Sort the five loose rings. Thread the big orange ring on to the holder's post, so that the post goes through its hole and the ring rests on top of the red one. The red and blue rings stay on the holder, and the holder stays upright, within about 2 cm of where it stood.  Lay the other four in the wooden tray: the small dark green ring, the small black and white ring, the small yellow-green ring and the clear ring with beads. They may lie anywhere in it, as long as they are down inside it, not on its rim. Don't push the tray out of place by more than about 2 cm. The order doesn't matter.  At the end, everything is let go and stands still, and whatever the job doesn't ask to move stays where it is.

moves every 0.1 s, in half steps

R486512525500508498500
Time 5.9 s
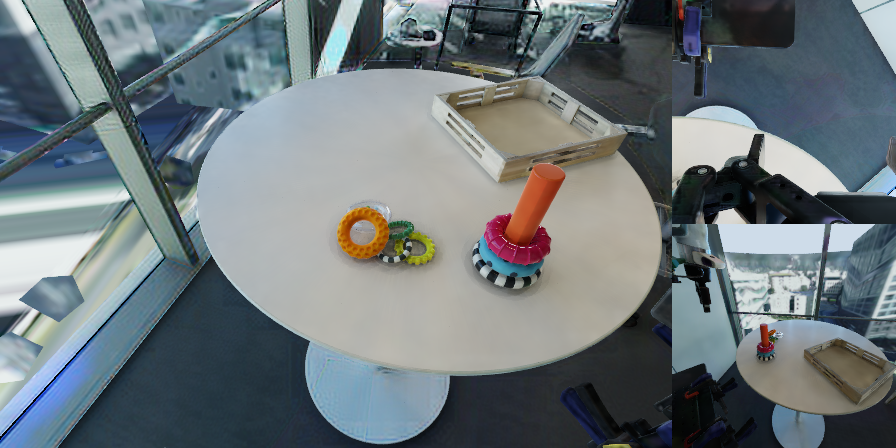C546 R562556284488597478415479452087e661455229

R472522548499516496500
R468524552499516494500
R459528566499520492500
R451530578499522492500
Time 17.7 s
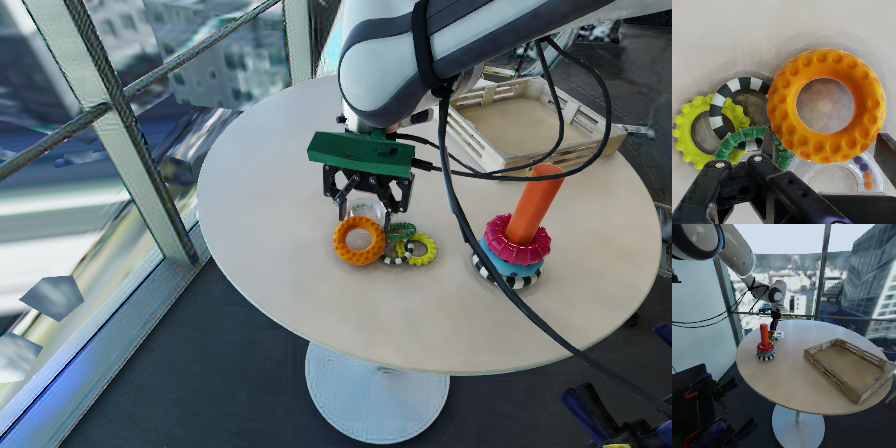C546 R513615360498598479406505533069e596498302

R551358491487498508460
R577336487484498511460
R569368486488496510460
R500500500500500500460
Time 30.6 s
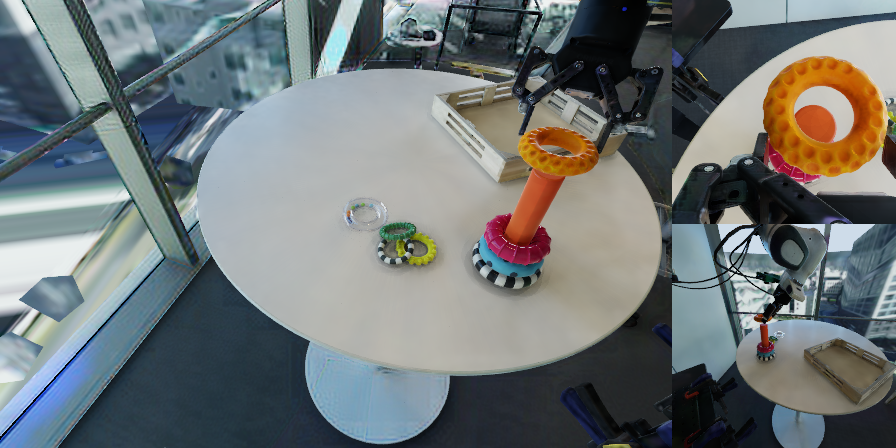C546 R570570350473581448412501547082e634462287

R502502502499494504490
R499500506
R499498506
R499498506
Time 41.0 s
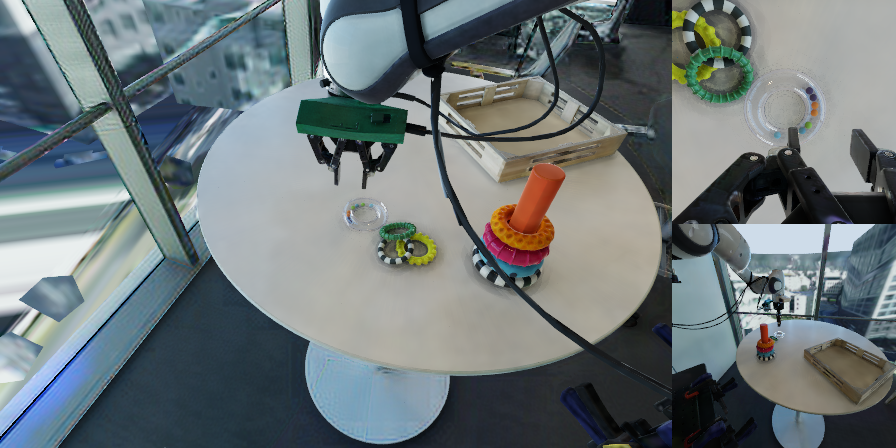C546 R507605374499600500402499518042e593499299

R498514511
R499506506
hold
R504492497
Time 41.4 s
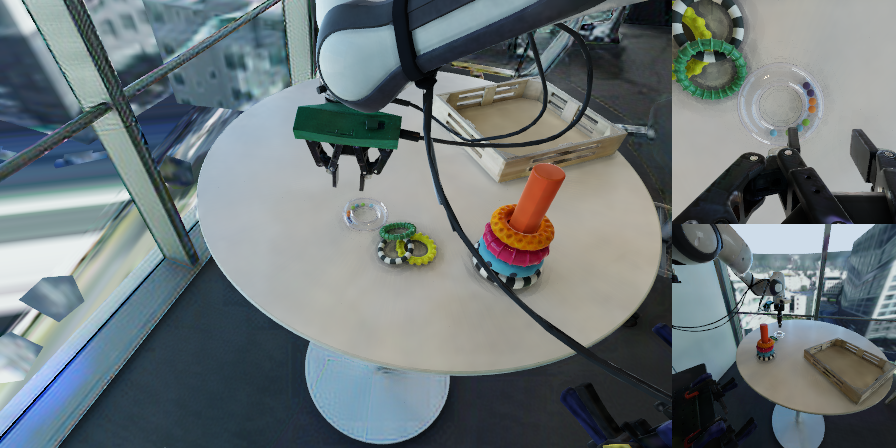C546 R506607376500600501402500519042e592502300

R503492495
R505494495
R505498495
R505498495
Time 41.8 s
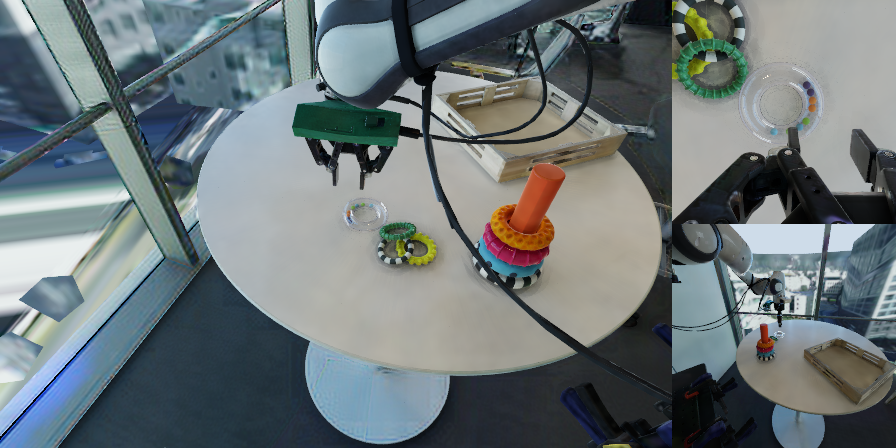C546 R506606376500600500402500519042e592502300

R503498495
R503498495
R503498495
R503498495
R503524493
R502546489
R500560490
R493558495
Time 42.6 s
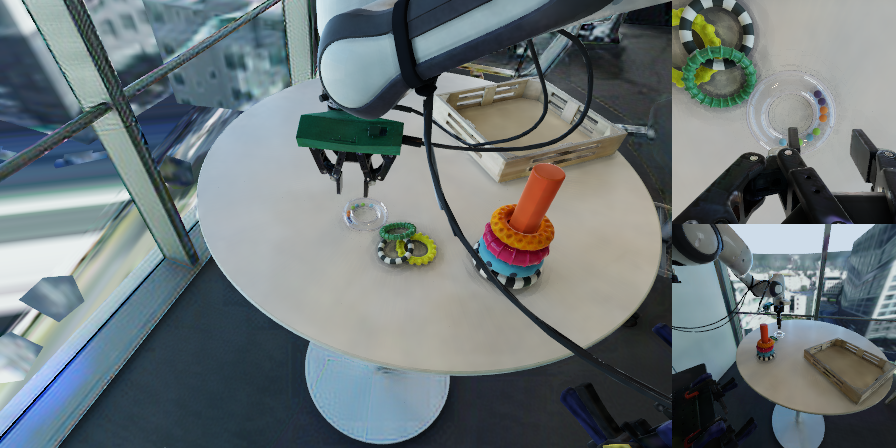C546 R508610374502600498402503519042e592503300

R486556500
R484550503505500505500
R483544505505500505500
R483536505505500505500
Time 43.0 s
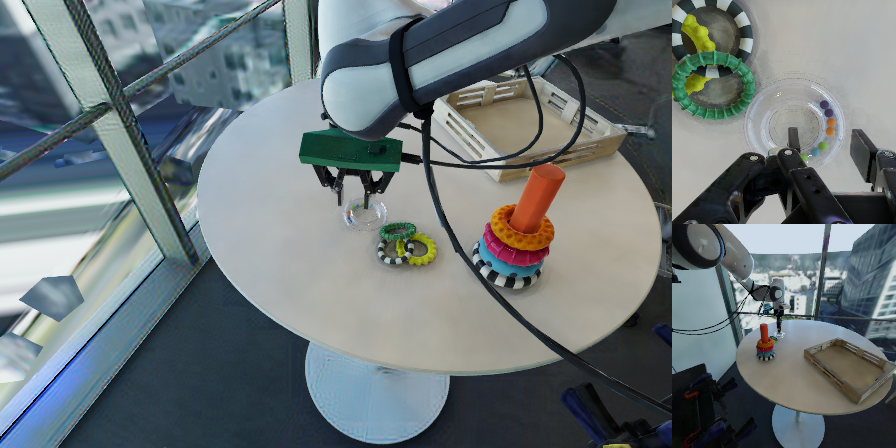C546 R508616373502600498402503519042e591505301

R483532505505500505500
R483530505505500505500
R483530507505500505500
R483530507505500505500
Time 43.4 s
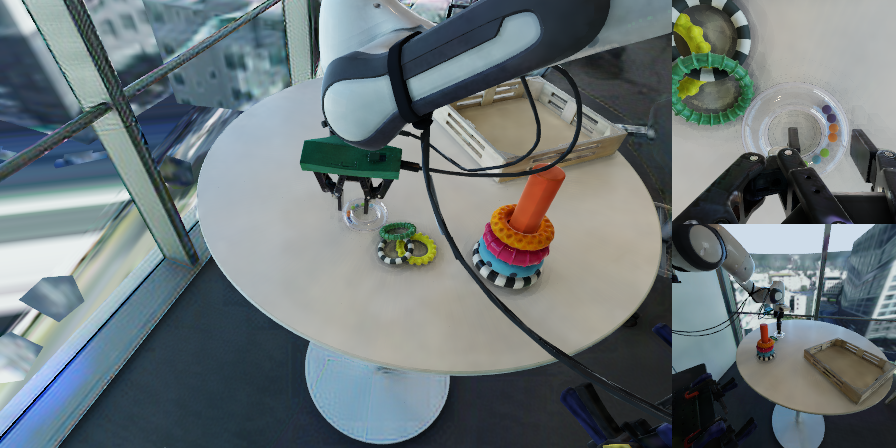C546 R508619373502600498402503519042e591507301

R483528507505500505500
R483524507505500505500
R481518507505500505500
R481514507505500505500
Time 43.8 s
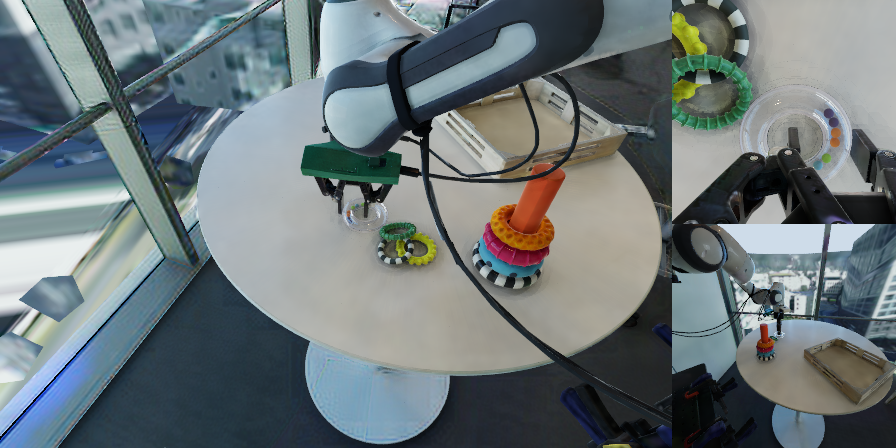C546 R508621373502600498402502519042e590508301

R481512507505500505500
R481512507505500505500
R483512507505500503500
R485512505503500504460
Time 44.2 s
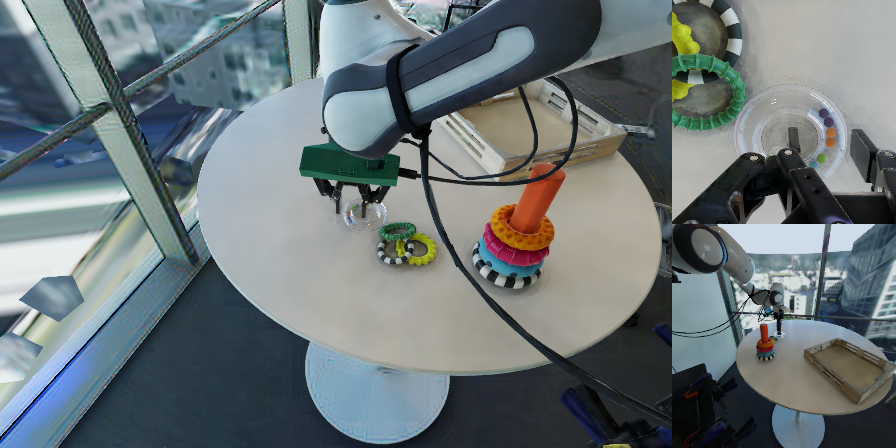C546 R507621373501600499402501519040e590508301

R489508504502500502460
R493504505502500502462
R495500507500500500471
R499498506500500500477
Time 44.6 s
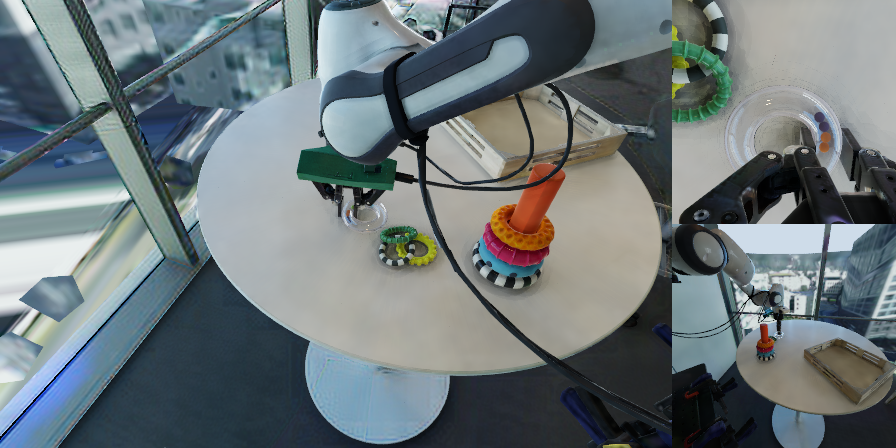C546 R506622374500600500402500519023e590509301

R501500504500500500477
R504500501500500498477
R504500499
R504500499
R506500499
R506500497
R506500497
R503500495
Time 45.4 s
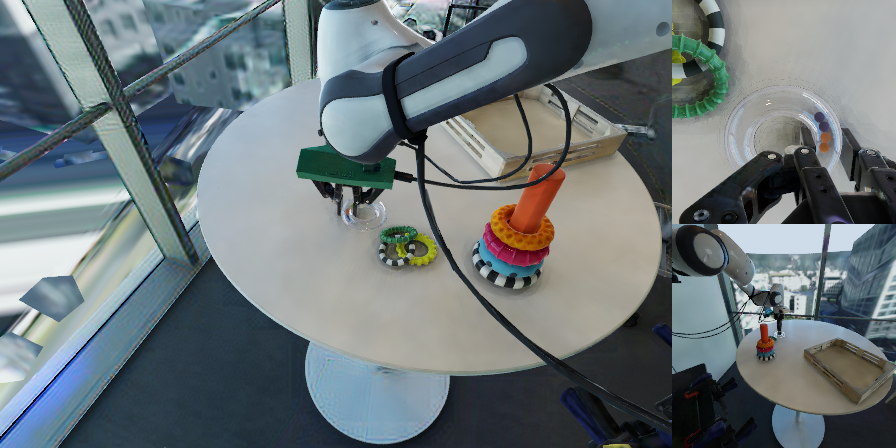C546 R506622374500600501402500519023e590510301

R503500495
hold
hold
hold
R507470503
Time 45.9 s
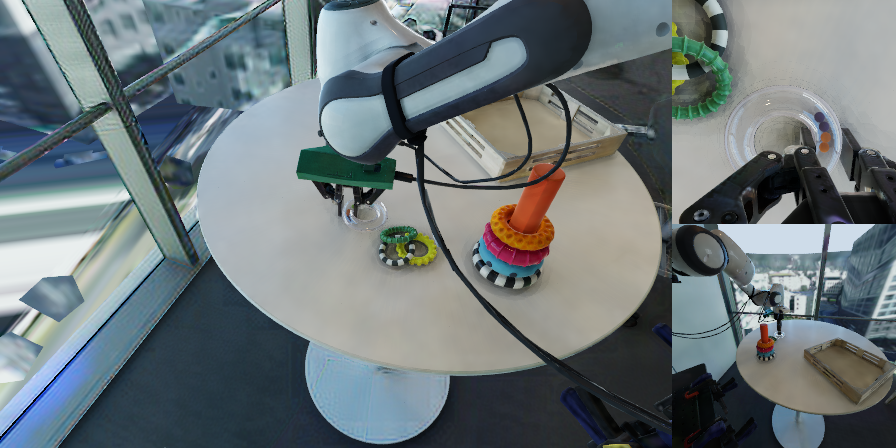C546 R506622374501600500402500519023e590509301

R514442510
R535430524
R557426537
R575432544
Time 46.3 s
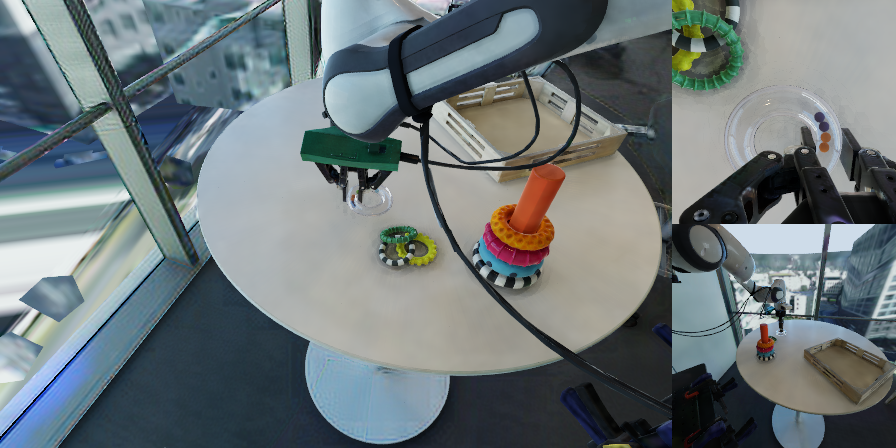C546 R509615379501600502402501520023e591507301

R570452530
R576460527496496503490
R577464525496496503490
R582460528496496503490
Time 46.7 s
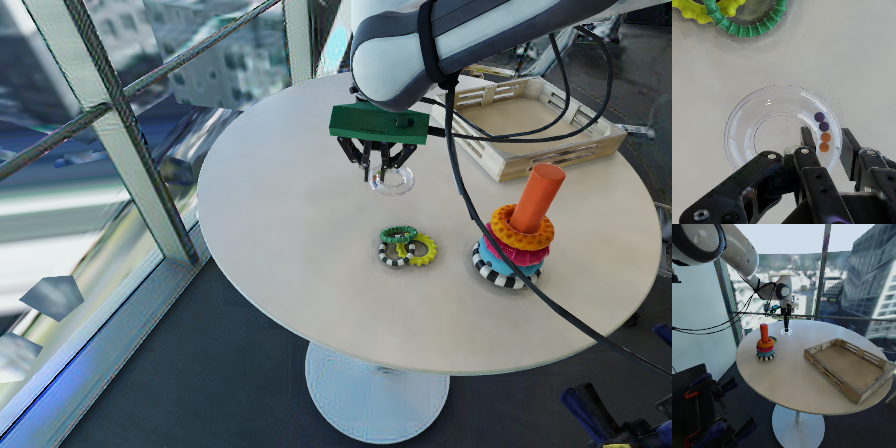C546 R519611387502600502402502520023e596502304

R567464521497496505490
R569462523497496505490
R571464522497496505490
R578462527497496505490
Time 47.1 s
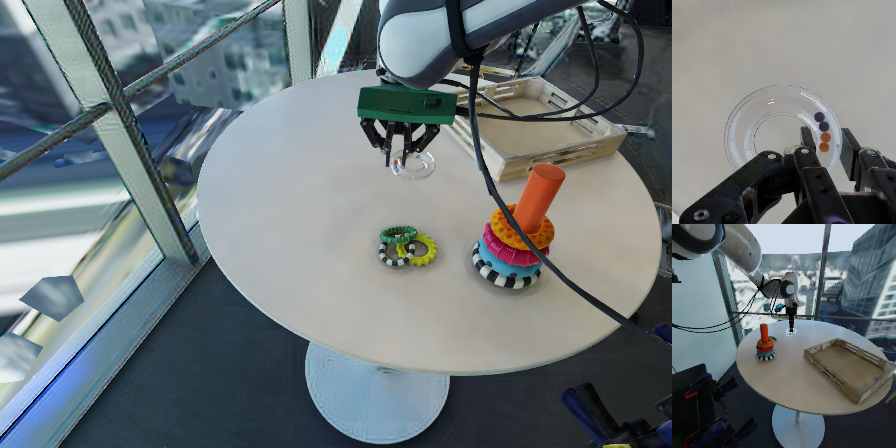C546 R529607393503600502402502520023e600499305

R564468519497496507490
R567468521495496507490
R571468522497496507490
R578468527497496507490
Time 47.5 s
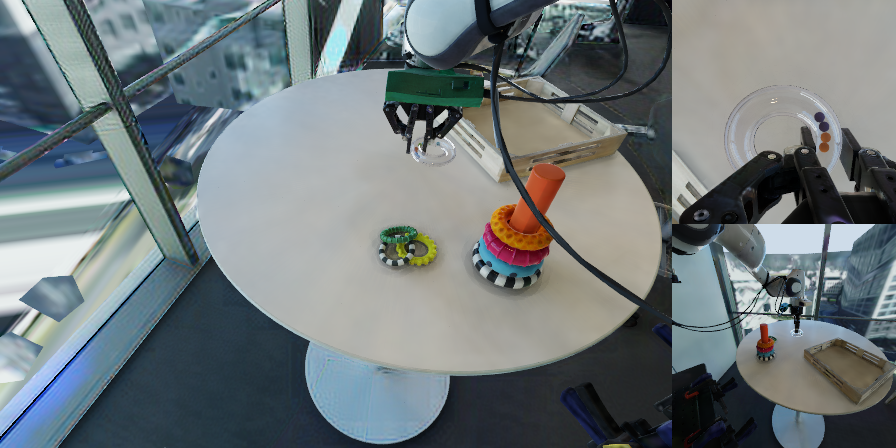C546 R539605400503600502402502520023e604496307

R564470519497496507490
R565472521497496507490
R569472523497496507490
R576472527497496505490
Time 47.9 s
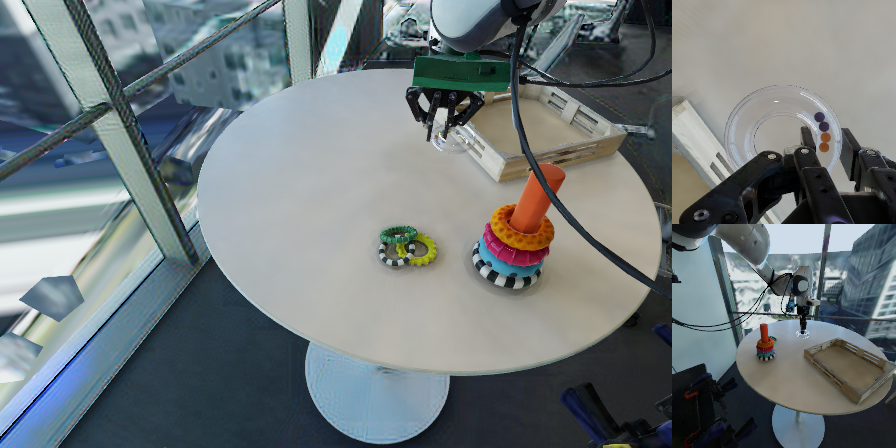C546 R548603406502600502402502520023e608495309

R564474517497496505490
R566476519497496507490
R569476521497496507490
R575476525497496507490
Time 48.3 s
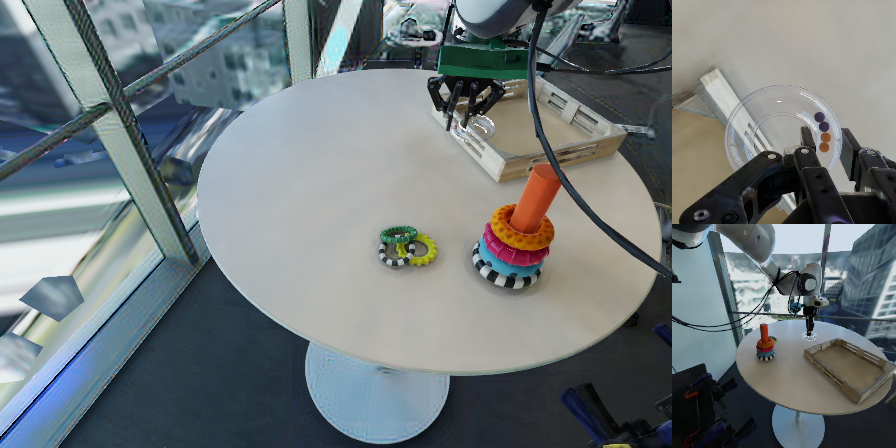C546 R560601413502600502402502520023e612494311

R564478517497496507490
R566480519497496507490
R569482521497496505490
R575482525497496505490
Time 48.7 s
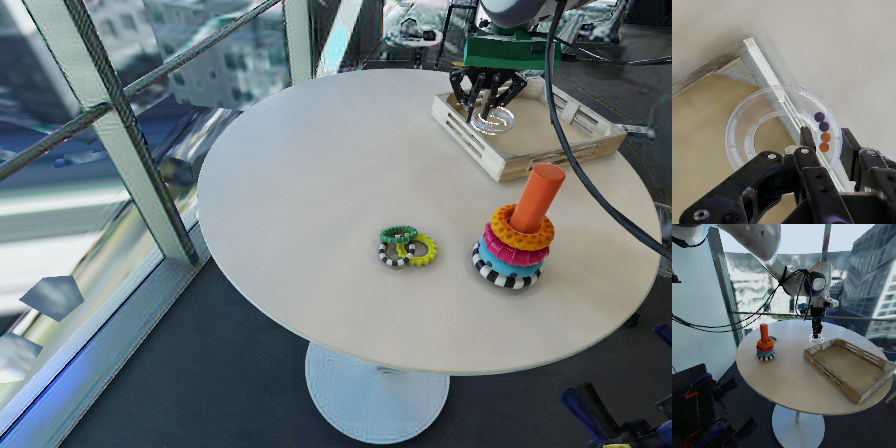C546 R571600418503600502402502520023e616493313

R560482520497496507490
R561484526497496507490
R564486529497496507490
R571490536497496507490
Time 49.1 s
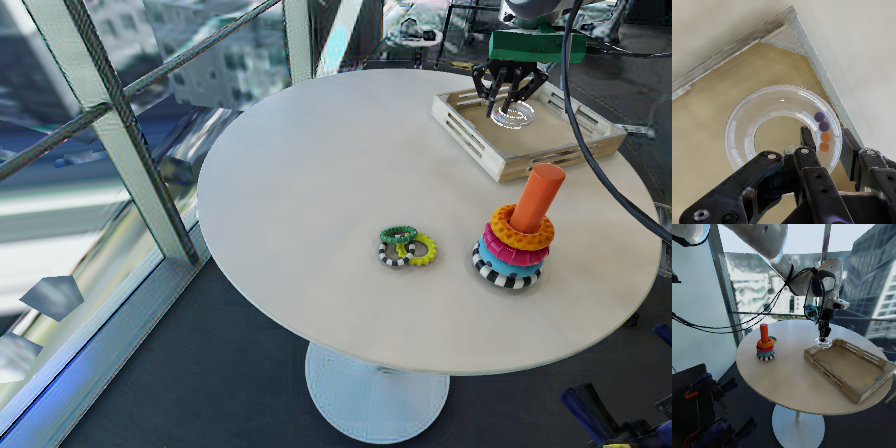C546 R582599423503600502402503520023e620493315

R556492531499496506490
R559502534499498506490
R561510536499496506490
R568518541499496506490
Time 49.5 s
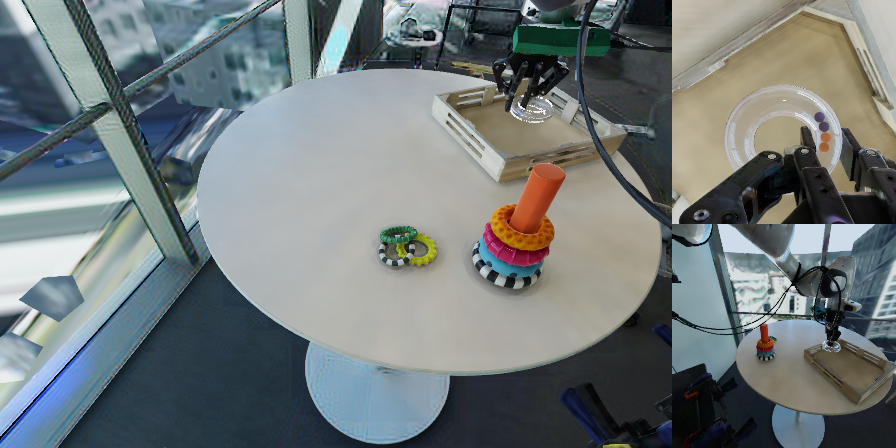C546 R593599427503600501402503520023e624494317

R555516535499496506490
R557524535499496506490
R559530534499496506490
R565536537499496508490
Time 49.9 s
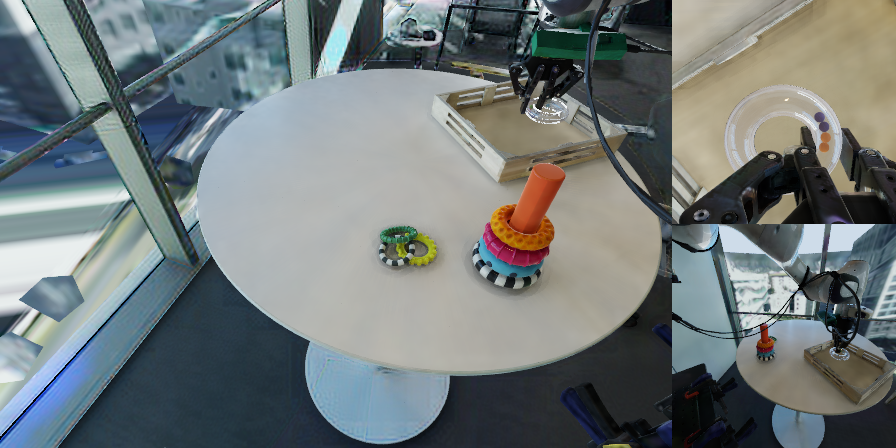C546 R603603432503600501402503520023e627497320

R552530532501496508490
R546538529501498508490
R533542525503498508490
R524544522503496508490
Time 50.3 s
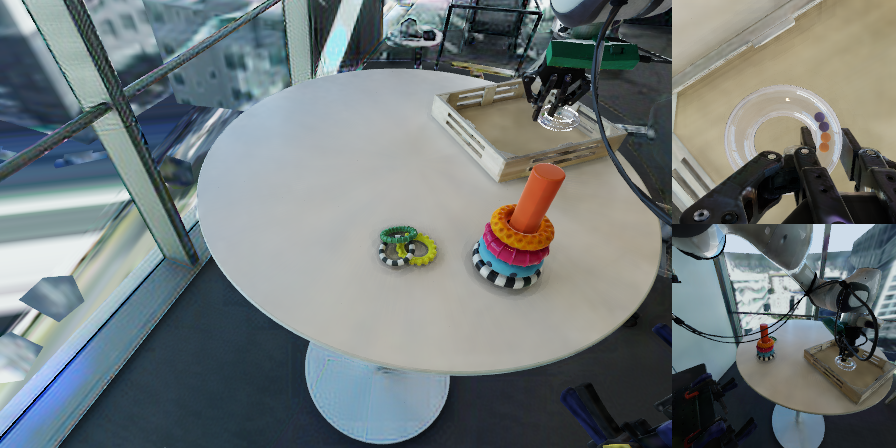C546 R611609433503600499402503520023e630501322

R520542523505496507490
R512528522505496507490
R504524522507496507490
R498520521507496507490
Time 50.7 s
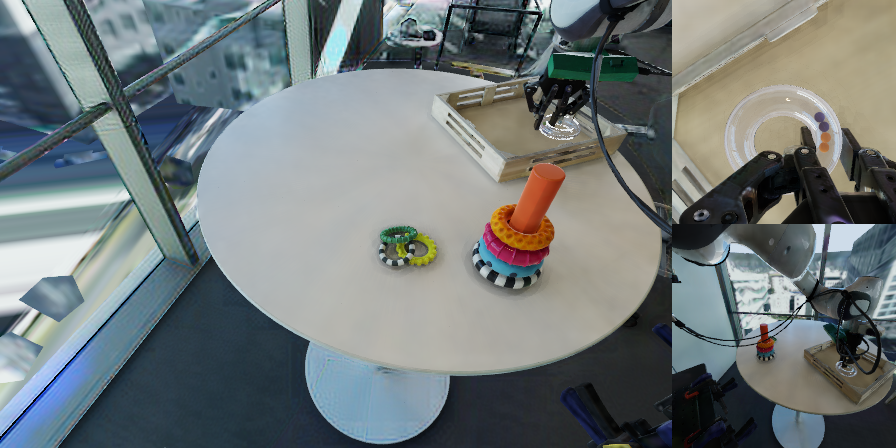C546 R614614434503600498402503520023e631504324

R495520519507498507490
R495520519505498507490
R495518519505498507490
R495518519507498507490
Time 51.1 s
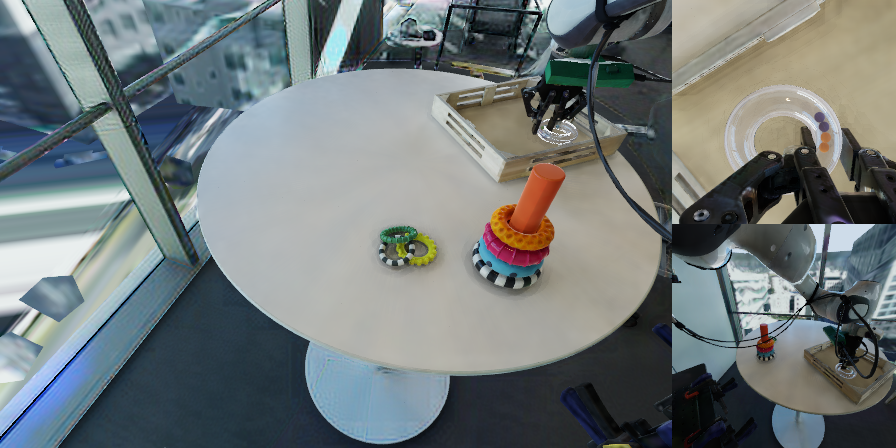C546 R614617434503600498402503520023e631506325

R497518519507498507490
R497516517507498507490
R497512517505498507490
R497506517505498507490
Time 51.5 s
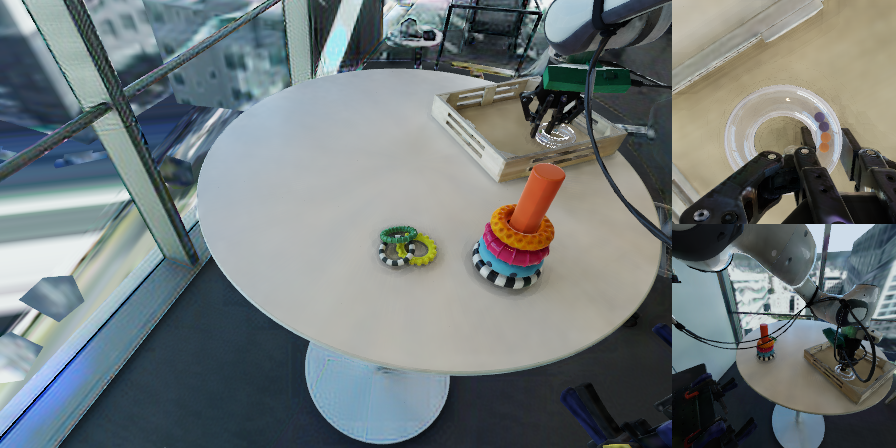C546 R614619434503600498402503520023e631507325

R495502517505498507515
R497500517507498507515
R497500517505498507515
R497500517505498507508
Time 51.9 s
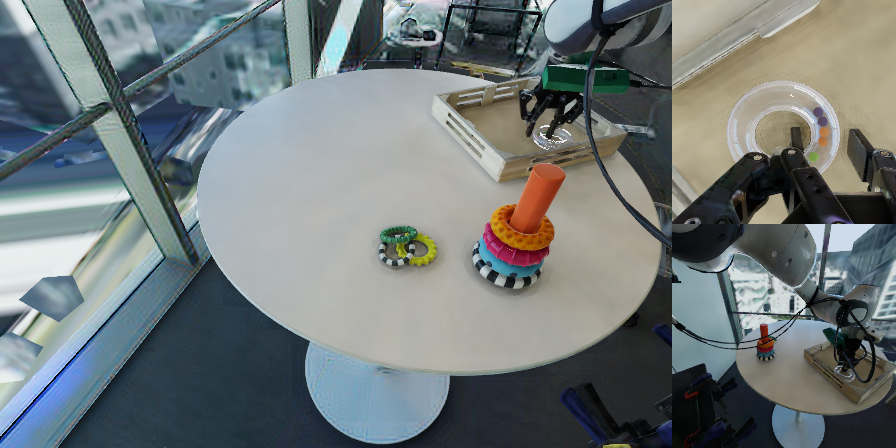C546 R614619435502600499402503520038e631507325

R498500513505498505500
R499502508505498503500
R499502504
R496502499
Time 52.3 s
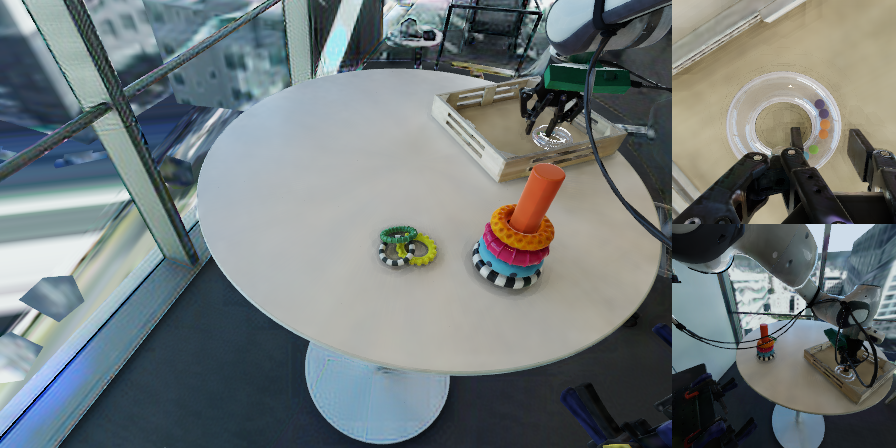C546 R614619437501600502402500519038e631508325

R495502497
R497500496
R497500496
hold
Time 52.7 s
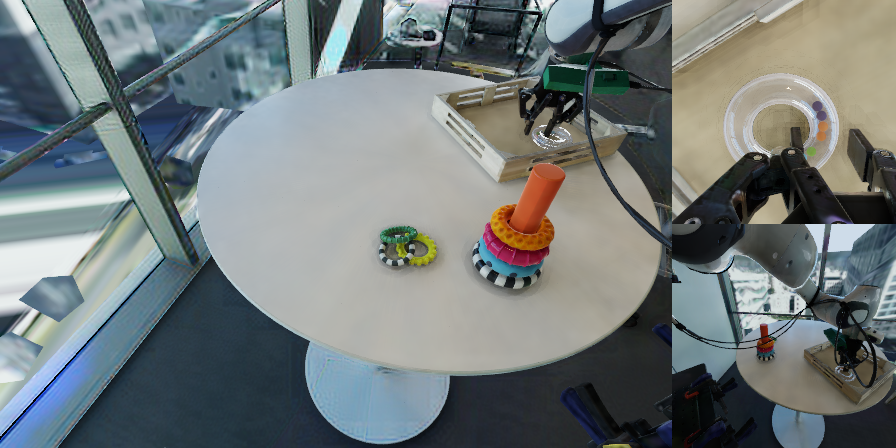C546 R613620437500600502402500519038e631508325

hold
hold
R501500496
R502500498
R502498498
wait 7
R499468494498498500500
R498438488496494501500
R482426467492488501500
R467426441488482502500
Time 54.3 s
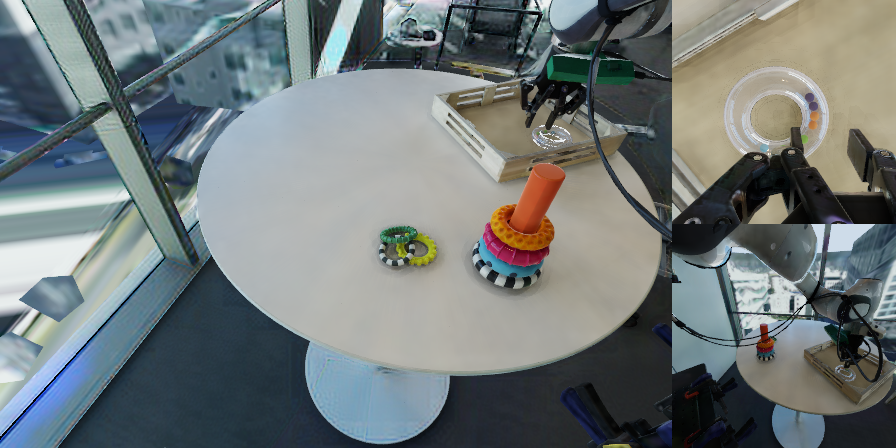C546 R612613436499600502401499515038e631504324

R458436420484478501500
R469458428486484498500
R465470427485482496540
R458476424485480496540
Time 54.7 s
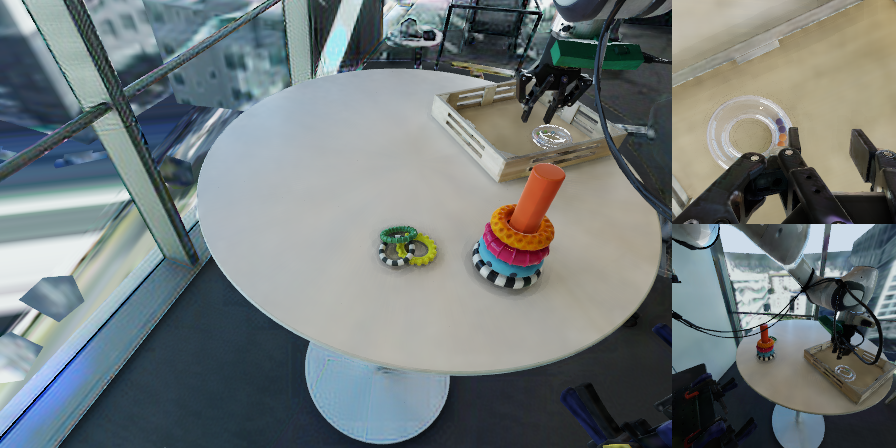C546 R604607428497600497400497507045e631496320

R449478419485478496540
R462482436487482496538
R460480436487482494529
R458482434487480494521
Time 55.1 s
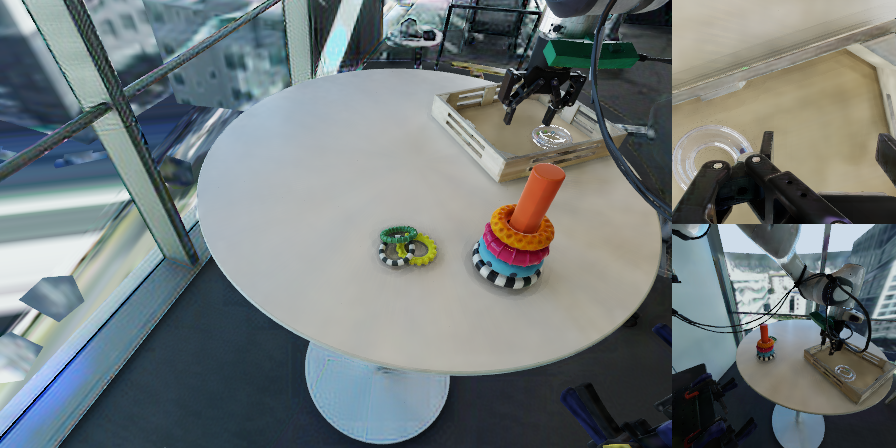C546 R595605419496600491400496497079e628493318

R451482429487478494512
R464484443489482494500
R462486444489482494500
R459486442489480494500
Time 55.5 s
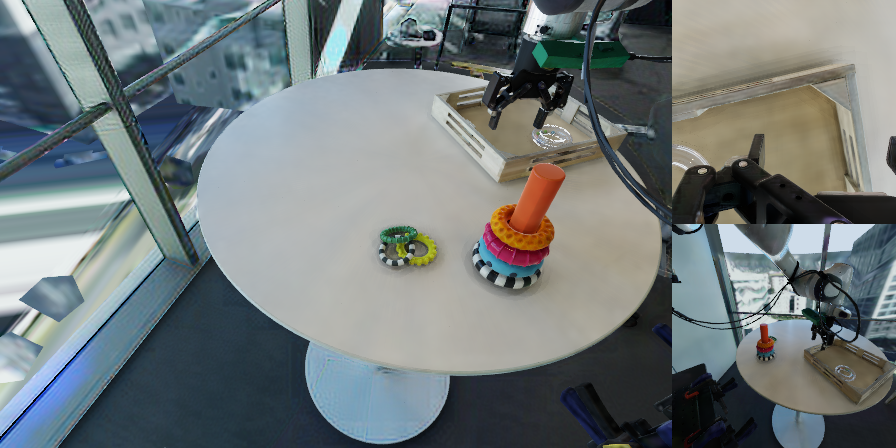C546 R586603411496599486401495488087e626490315

R451488438487476494500
R465490449491482493500
R461490450491482493500
R458490446489480494500
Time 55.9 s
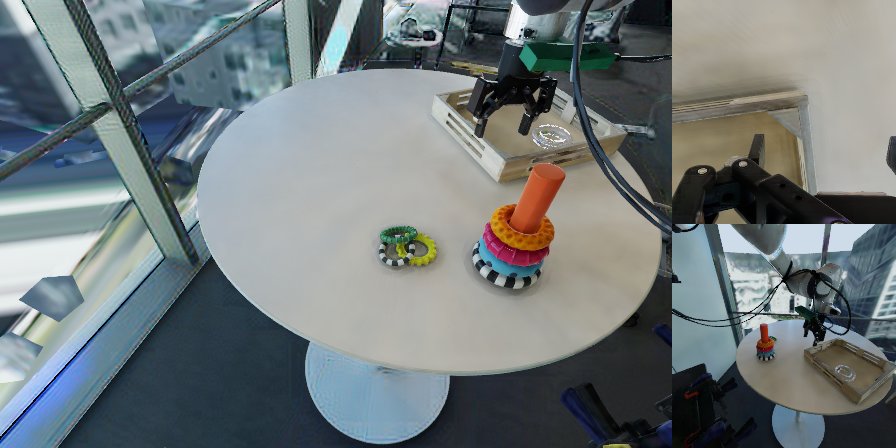C546 R577603404497598482403493479087e623489314

R449490442487476494500
R464492456491482493500
R460492456491482493500
R456492457491480493500
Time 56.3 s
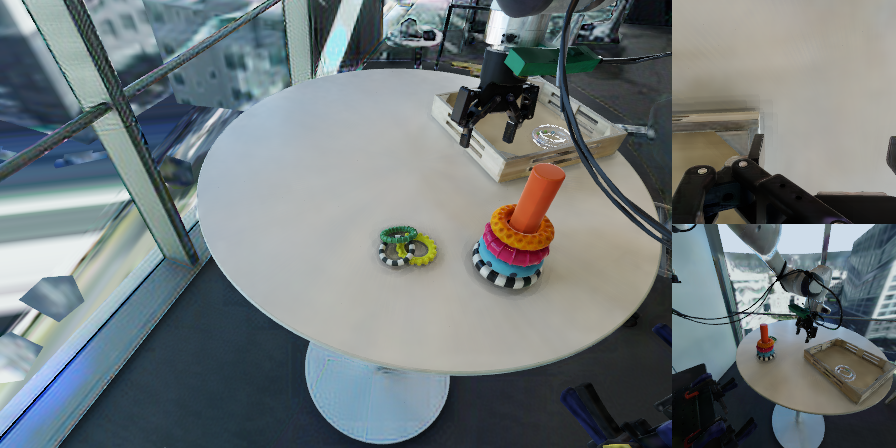C546 R568603396498597477405491470087e620489312

R447492450489478494500
R460492466491482493500
R454494467491482493500
R450498468491480493500
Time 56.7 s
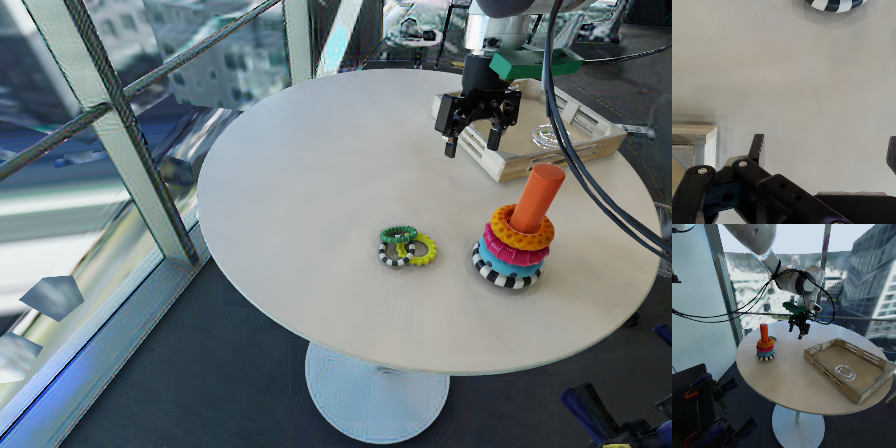C546 R559601387500596472408489461087e617489311

R441504464489478494500
R453508478493482493500
R448512479491482495500
R445514477491480495500
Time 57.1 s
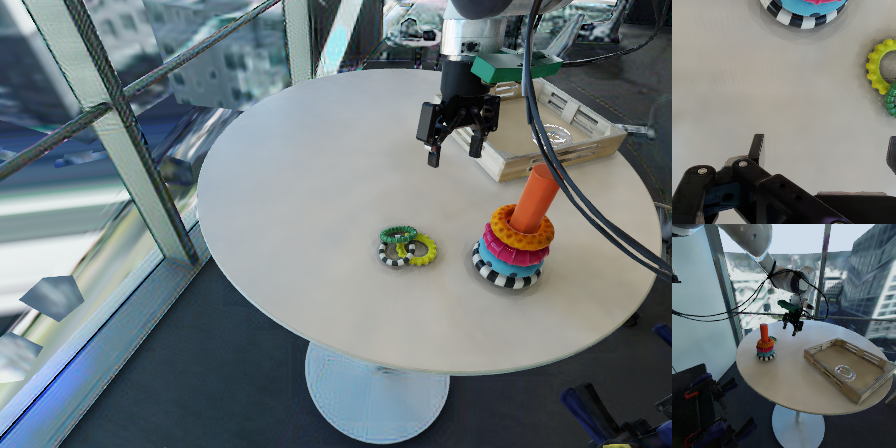C546 R550601380502595468413486453087e614491310

R436516471489478496500
R450514482493482493500
R446516481493482493500
R442518480491480493500
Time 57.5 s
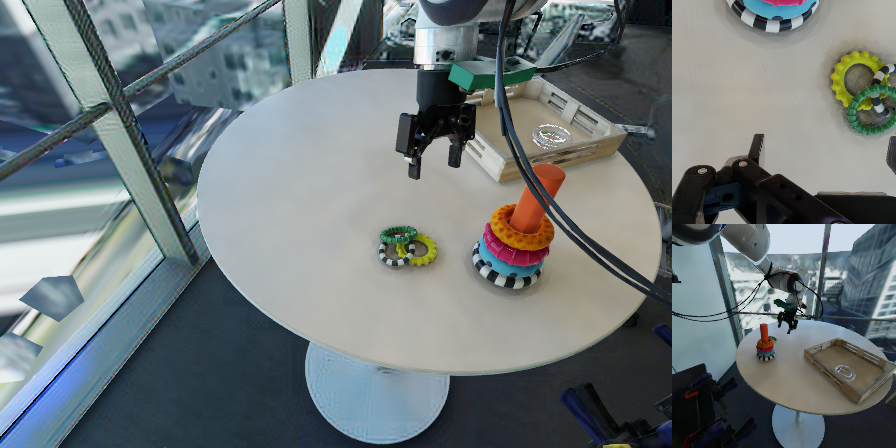C546 R541602373505593464418484446087e609495310

R437518476491478495500
R449518487493482495500
R456520491495484495500
R463518496495486495500
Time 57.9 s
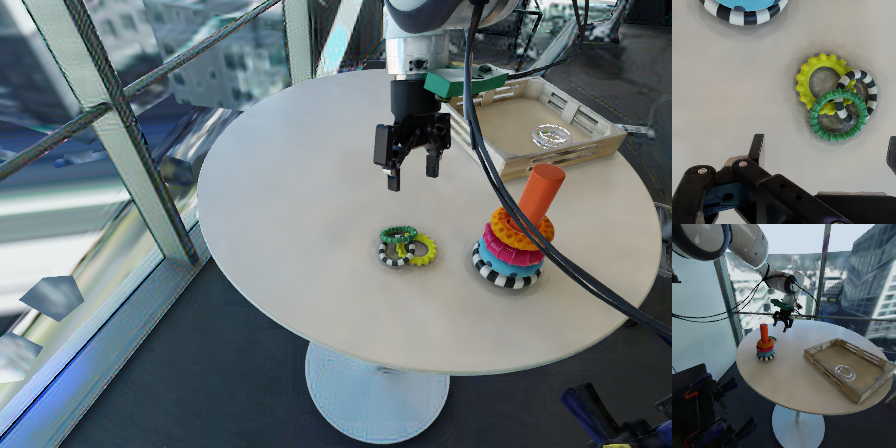C546 R532603368508592461423481439087e605501310

R469518497495488495500
R474516501495490495500
R478516502497492492500
R487514506499494492500
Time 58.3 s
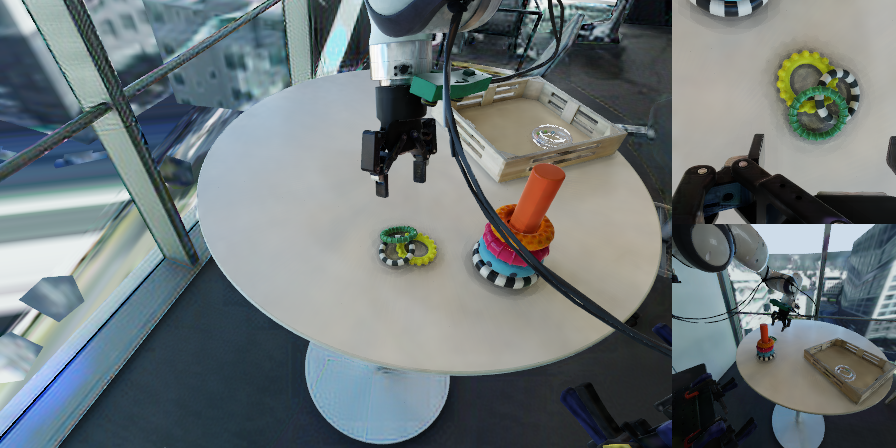C546 R527603365509591459426478436087e602506311

R489516508499494494500
R491516508499494494500
R493516505499494494500
R490518504501494492500
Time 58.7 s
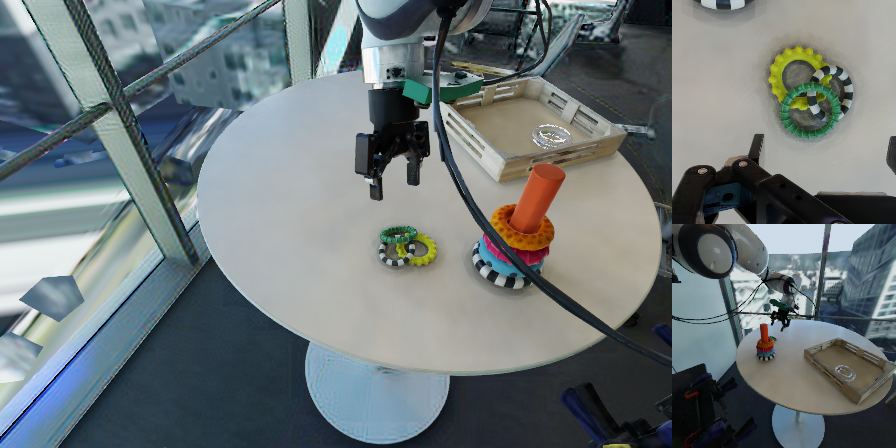C546 R525604364509590458427477435087e600509311

R492518503501494492500
R495516507501496492500
R502514510501498494500
R506512511501498494500
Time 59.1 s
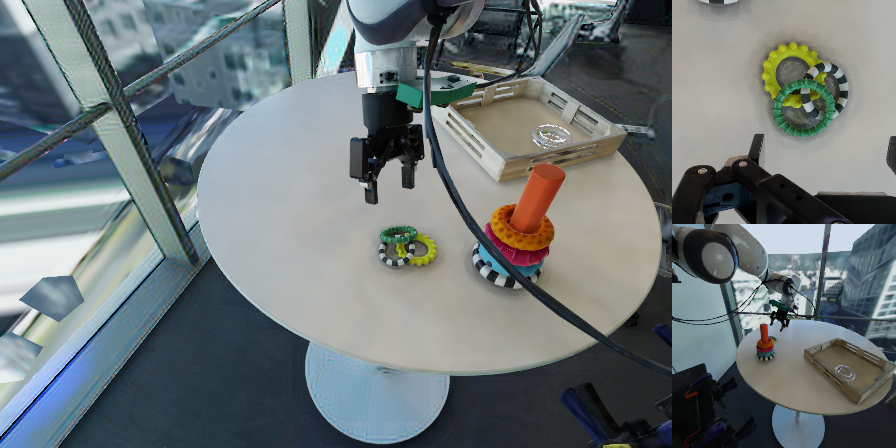C546 R523605364510590458428477434087e599512311

R508510513501498494500
R508508513501498494500
R502506514
R496500515
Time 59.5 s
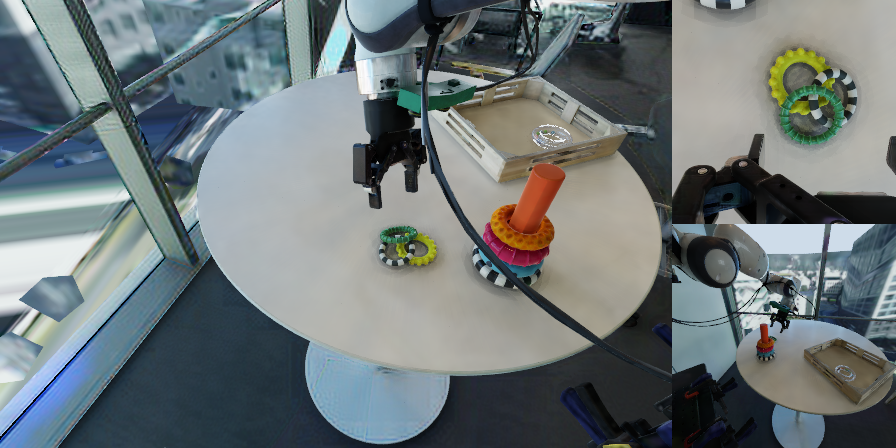C546 R525608364513589456428478434087e598514311

R492492514
R494488511
R497488507
R501494504
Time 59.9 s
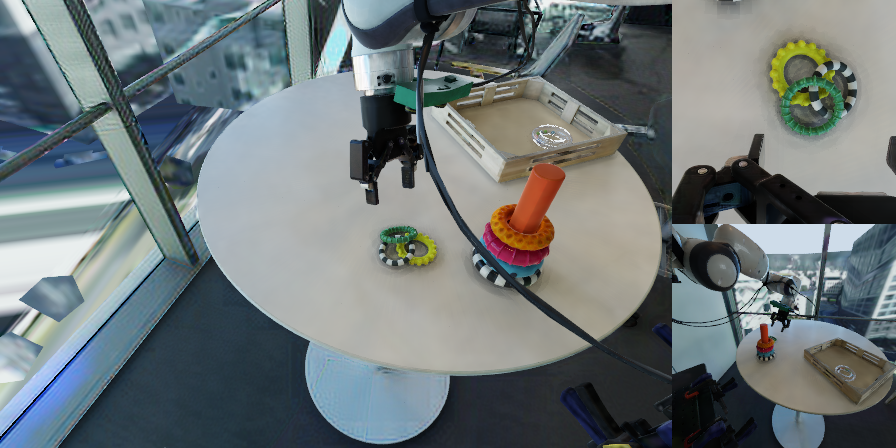C546 R524606365513590458429479433087e598516311

hold
R504502499
R504502497
R501500496
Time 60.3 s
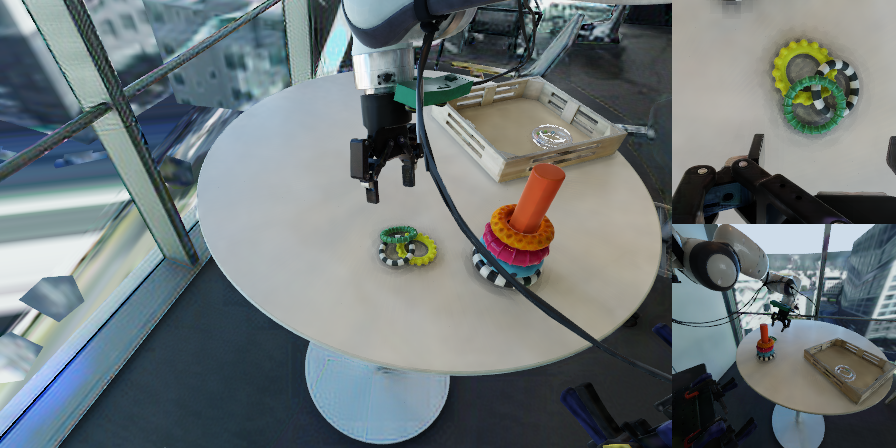C546 R524606365513590458429479433087e597516311

R501500496
R501500496
R501500496
R501500496
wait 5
R506518487501494504500
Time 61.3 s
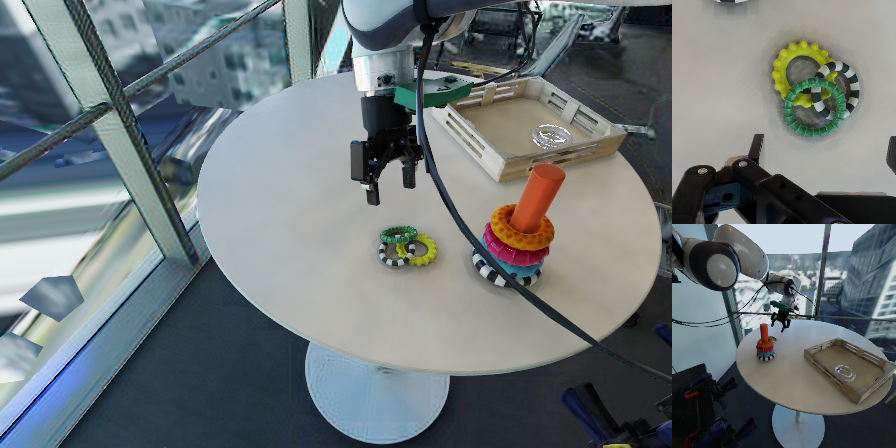C546 R524607365514590458428480433087e597516311

R510536478499488506500
R513546471497484509500
R514540477497484509500
R513532481499488508500
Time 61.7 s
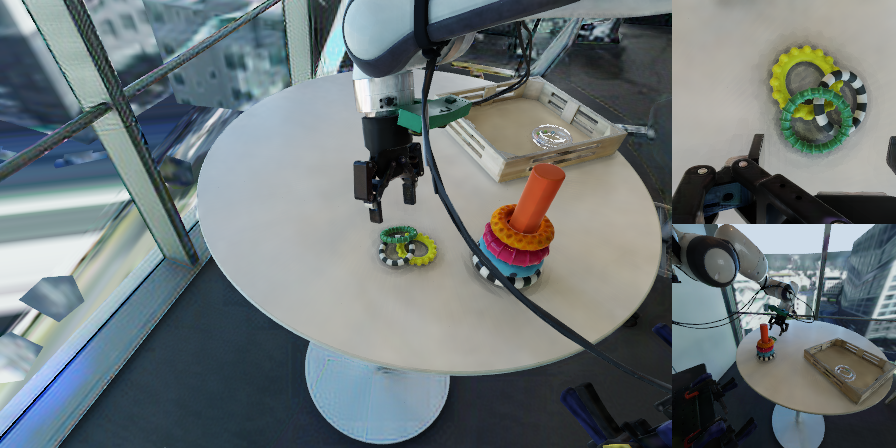C546 R526614361515589458432478430087e598513311

R510526488499492508500
R508520488501494508500
R505516491501494508500
R503512491501496506500
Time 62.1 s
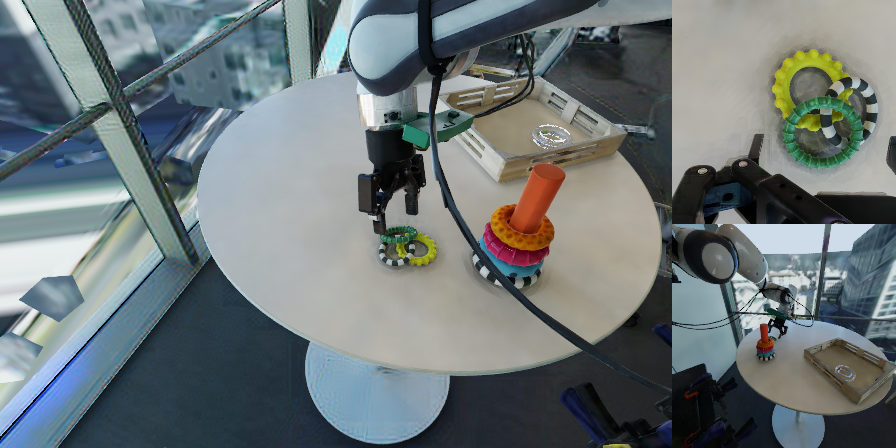C546 R527618359515589458433478429087e599512310

R501512494499496506500
R501512496499496506500
R499512496501496506500
R497510496501496508500
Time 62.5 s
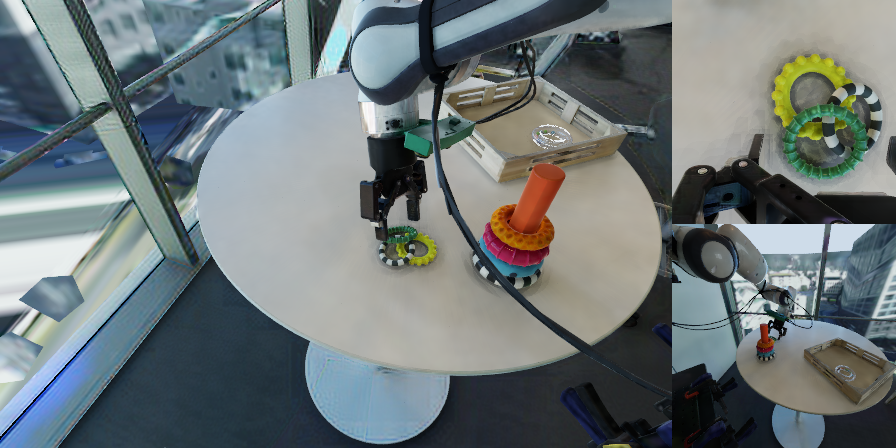C546 R528620358515589458433478429087e599511310

R496506499501496508500
R496500501501496506500
R496498503499496506500
R495496505501496506500
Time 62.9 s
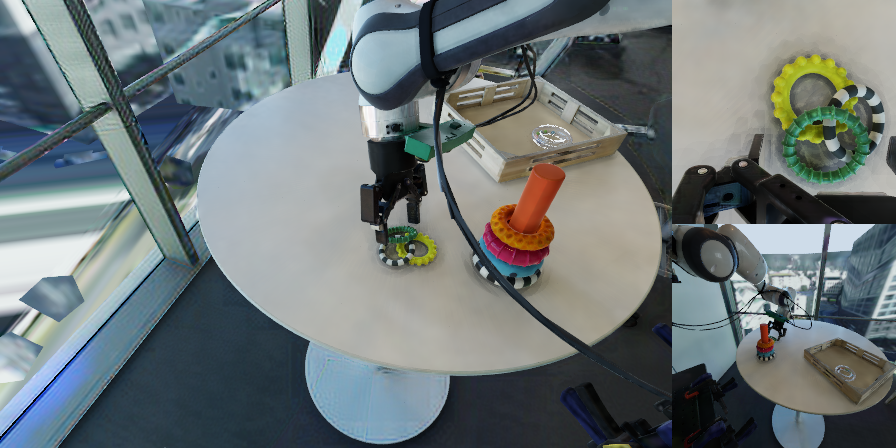C546 R528621357515589458433478429087e599511310

R495496505501496506500
R494496503501496506500
R496498501499498504460
R498500498499498504460
